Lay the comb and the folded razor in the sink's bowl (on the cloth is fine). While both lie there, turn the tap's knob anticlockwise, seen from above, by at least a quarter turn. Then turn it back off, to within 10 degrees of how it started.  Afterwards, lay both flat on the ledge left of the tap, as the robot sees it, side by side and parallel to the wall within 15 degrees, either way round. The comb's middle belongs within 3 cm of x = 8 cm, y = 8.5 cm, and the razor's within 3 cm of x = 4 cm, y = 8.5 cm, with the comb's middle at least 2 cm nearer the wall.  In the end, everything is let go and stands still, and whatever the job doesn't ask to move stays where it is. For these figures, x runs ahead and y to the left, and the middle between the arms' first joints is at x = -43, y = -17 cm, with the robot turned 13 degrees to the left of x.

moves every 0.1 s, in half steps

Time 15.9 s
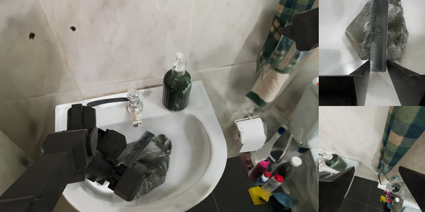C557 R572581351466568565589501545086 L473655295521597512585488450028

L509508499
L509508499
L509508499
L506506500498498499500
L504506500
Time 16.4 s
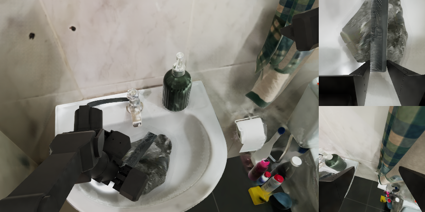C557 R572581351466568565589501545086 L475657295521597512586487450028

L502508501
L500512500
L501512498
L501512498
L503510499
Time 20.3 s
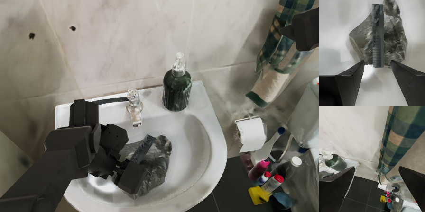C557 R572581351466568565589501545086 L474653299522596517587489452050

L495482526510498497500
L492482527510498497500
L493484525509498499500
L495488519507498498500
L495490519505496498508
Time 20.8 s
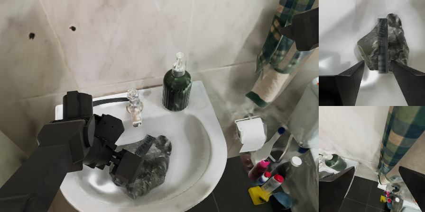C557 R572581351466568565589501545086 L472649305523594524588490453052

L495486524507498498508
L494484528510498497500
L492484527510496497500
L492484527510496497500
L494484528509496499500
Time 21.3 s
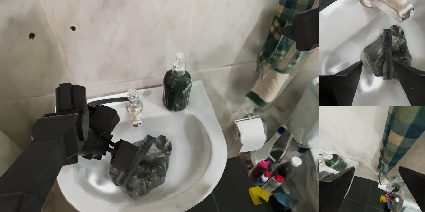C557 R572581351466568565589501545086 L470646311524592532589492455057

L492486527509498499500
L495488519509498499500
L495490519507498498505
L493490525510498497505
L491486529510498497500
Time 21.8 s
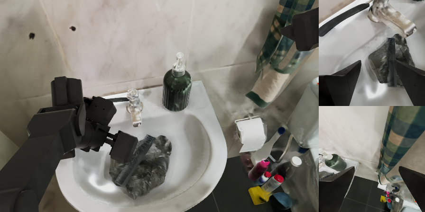C557 R572581351466568565589501545086 L469643317525589539590494456062

L490488526510496497500
L491488529510496497500
L491488529510496497500
L491488529510498497500
L495492519507498498500
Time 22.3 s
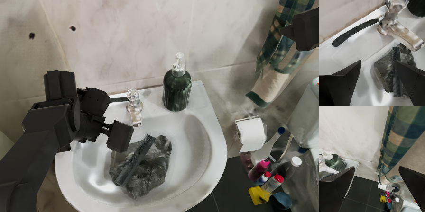C557 R572581351466568565589501545086 L467641323525585546591495459062

L492492521507498498500
L491492524507498498500
L489492528509498499500
L489492528510496497500
L489492528510496497500
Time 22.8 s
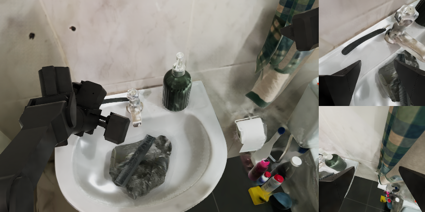C557 R572581351466568565589501545086 L464639330525581552592497461062

L488492527510496497500
L489494528509498499500
L492496522507498498500
L493496519507498498500
L493496519507498498500
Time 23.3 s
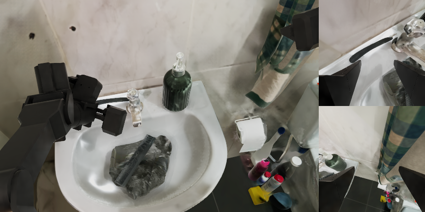C557 R572581351466568565589501545086 L462638335525577558593498463062

L493496519507498498500
L492496516
L494496515504498500500
L494496515504498500500
L495498513
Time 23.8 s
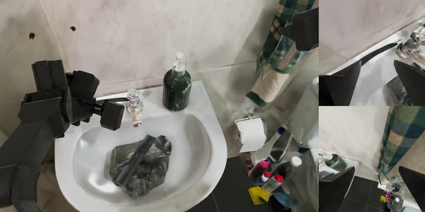C557 R572581351466568565589501545086 L461638339525575562593499464062

L496498511504500500500
L496496509
L496498509504500500500
L496498509
L496498509503498499500
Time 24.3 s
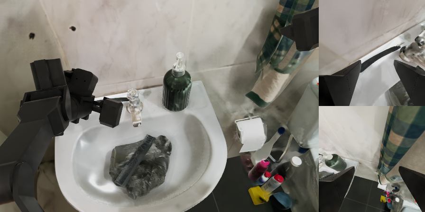C557 R572581351466568565589501545086 L460637341525573564593500464062

L496498509
L496500509503500499500
L496498509504500500500
L496498509
L496498509503498499500
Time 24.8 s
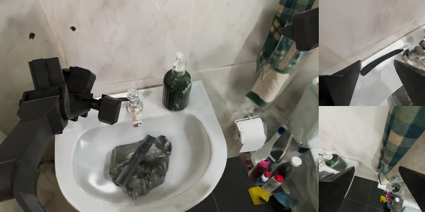C557 R572581351466568565589501545086 L459637343525571566594500465062

L496498509
L498498506503500499500
L499498504
hold
hold
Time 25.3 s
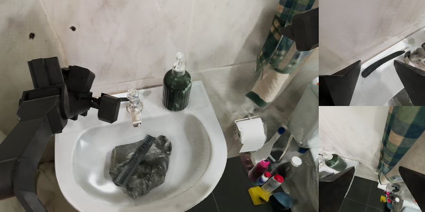C557 R572581351466568565589501545086 L458637344525570567594499466062

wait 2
L507510505500498500505
L512518509501496498505
L514522507
L511526504500496500500
L509526505
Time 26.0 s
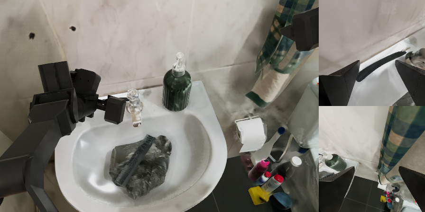C557 R572581351466568565589501545086 L461642346523570568595499468067

L504520501
L502516501
L502522501
L495514496498502499494
L488508491496504500494
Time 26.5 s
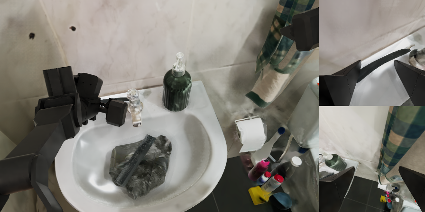C557 R572581351466568565589501545086 L461645346524570568595499468060

L483508487493504502489
L484506485492506504489
L487508478483508506489
L491506473475510510492
L494506470469510514489
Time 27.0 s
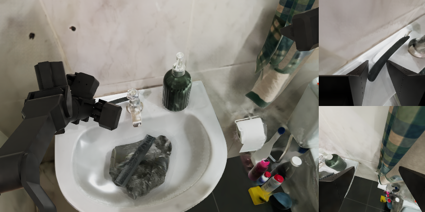C557 R572581351466568565589501545086 L458645342525579557592499461034

L499506470467512515496
L507506469465512515490
L509506469467512515494
L509506469468512518500
L512504474470512517500
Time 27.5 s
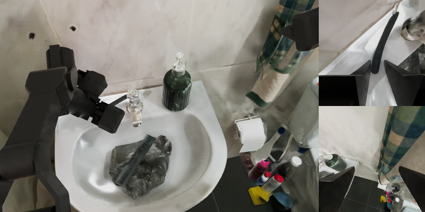C557 R572581351466568565589501545086 L459645335517594530587499451025

L507504481479508511500
L504502491490504505494
L501502498497502501494
L498502499500500500489
L501502498500500500491
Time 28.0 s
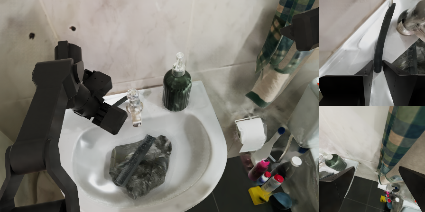C557 R572581351466568565589501545086 L460645333515596523586499449015

L501504498498500499492
L500502500498500499493
L500502500500500500495
L500502500500500500495
L496492492500500500504
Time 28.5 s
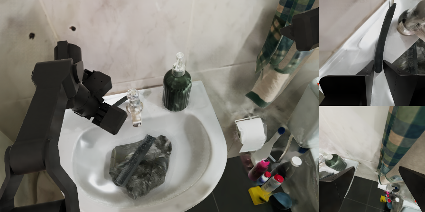C557 R572581351466568565589501545086 L460645333515596523586499449014

L492480488
L489480485
L486478486505500498500
L484476485508500496500
L485480484508500495500
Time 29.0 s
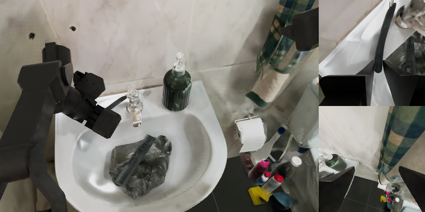C557 R572581351466568565589501545086 L457642329517595525586498449014

L485478484510500495500
L491484490507500498500
L497490497
L502492501
L502496501
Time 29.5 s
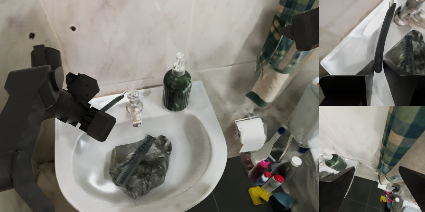C557 R572581351466568565589501545086 L456639327518594528586499449014

L501496503
L499496502
L499496502
hold
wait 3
L493500489498502499500
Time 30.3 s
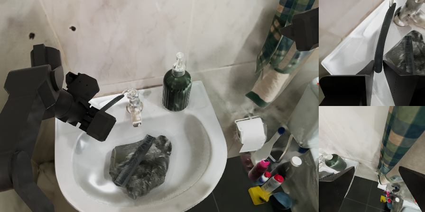C557 R572581351466568565589501545086 L456639327518594528586499449014

L491500478
L487504472496502500500
L487506472496504500500
L489504472
L490504471497504501500
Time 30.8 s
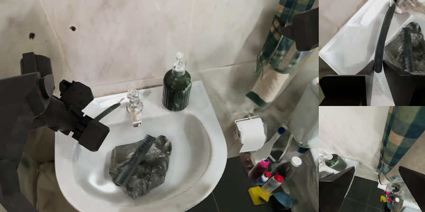C557 R572581351466568565589501545086 L453639320519595525585498447014

L489504472
L492502482497502501500
L494504481496502500500
L494504476496504500500
L496506471
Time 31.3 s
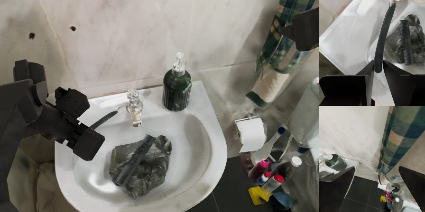C557 R572581351466568565589501545086 L451640315519596523583497445014

L495508468497504501500
L494508470496504500500
L494508470
L496506471497504501500
L497506480
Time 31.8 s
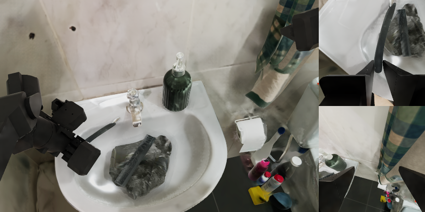C557 R572581351466568565589501545086 L450641308519596520582496443014

L504506484497502501500
L511512481496502500500
L515514476496504500500
L515514476496504500500
L513514477
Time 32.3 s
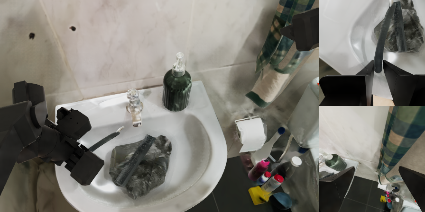C557 R572581351466568565589501545086 L452644303519597517580495440014

L513514477496502500500
L515514476496504500500
L518514479
L520516482497504501500
L523514485496504500500
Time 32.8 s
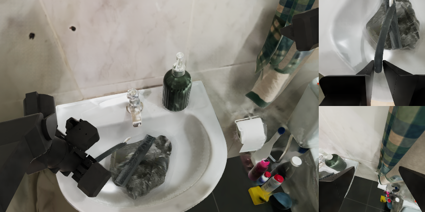C557 R572581351466568565589501545086 L457647298519597514578494438014

L523514485
L523514485497502501500
L522516482497502501500
L522514482497504501500
L515510489
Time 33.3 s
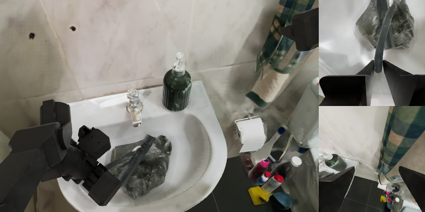C557 R572581351466568565589501545086 L462650294519598511577493436014

L514510490497502501500
L517512489
L518514487497502501500
L518512487
L515512489498502499500
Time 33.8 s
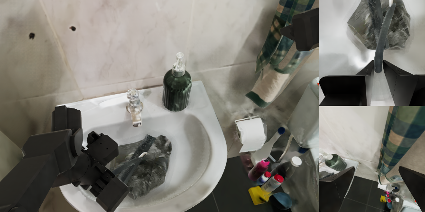C557 R572581351466568565589501545086 L466653291518598509576492435014

L512512490
L512510492497502501500
L511508493
L509508493
L509508493498502499500
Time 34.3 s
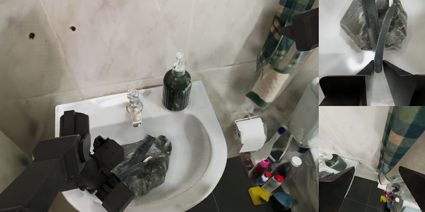C557 R572581351466568565589501545086 L468655289518598508575492434014

L508506495
L506504496
L503508497
L501510498
L501510498
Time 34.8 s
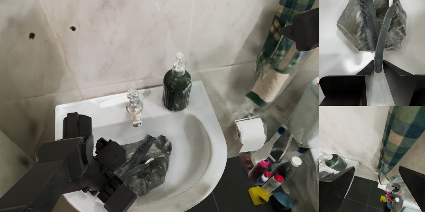C557 R572581351466568565589501545086 L469656289518598508574492434014

L501512498
L501510498
L501510498
L501510498
L501512496
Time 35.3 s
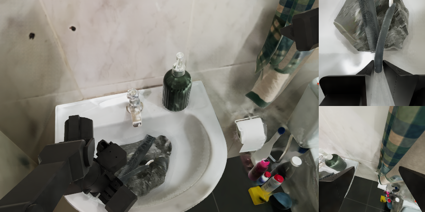C557 R572581351466568565589501545086 L470659289518598508574491434014

L503510499
L503508499
L501506498498500499516
L501504498498500499516
L500502500498500499510
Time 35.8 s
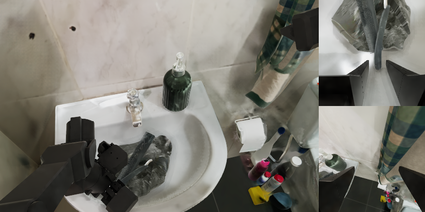C557 R572581351466568565589501545086 L470660289518598507574491434030

hold
hold
hold
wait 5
L500488500
L502476501
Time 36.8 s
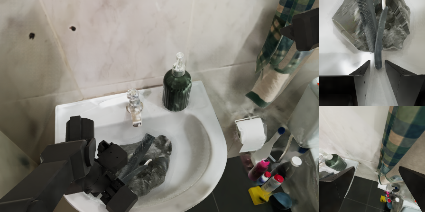C557 R572581351466568565589501545086 L470659289518598506574490434027

L502470501
L501468503
L499478502502500501500
L500484511506504500507
L503486520508506501507
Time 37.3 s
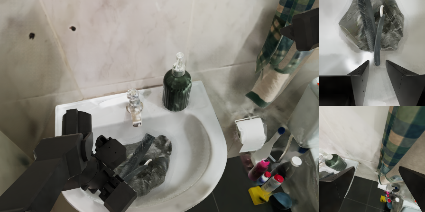C557 R572581351466568565589501545086 L470653290518598508574492433033

L504482525511506500500
L504480525511506500500
L504480525509506499500
L503482527509506499500
L503486520509504499500
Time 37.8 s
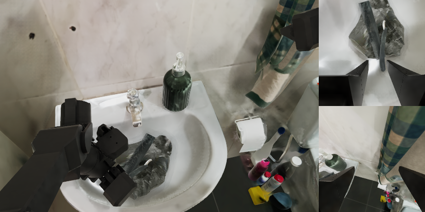C557 R572581351466568565589501545086 L471649296520597515570497429034

L503486520509504499505
L502486522509506499505
L503480527511506500500
L504482525509506499500
L504482525509506499500
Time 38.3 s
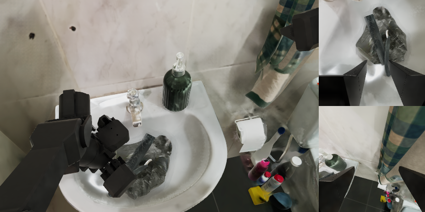C557 R572581351466568565589501545086 L472645302521595522567502426039

L504484525509506499500
L502488518508506501500
L501486520508504501505
L504486523509506499505
L505482527509506499500
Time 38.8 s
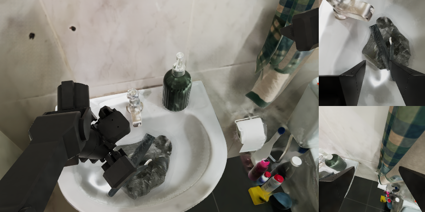C557 R572581351466568565589501545086 L473642308523593528563507423045

L505484526509506499500
L504484525511506500500
L504484525511506500500
L503486520509506499500
L503488520507504498500
